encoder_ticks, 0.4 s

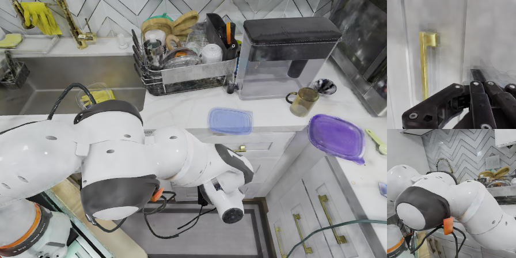R joints -46 65 8 -91 79 133 -61, 587 -277 -293, 63 50 -60, 46 38 80, 0. Camera 163 -448 569, 49 36 -79, 59 -81 0
1528,2785,2141,1008,2948,3557,1353,0

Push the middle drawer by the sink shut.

1514,2763,2135,988,2938,3539,1361,0
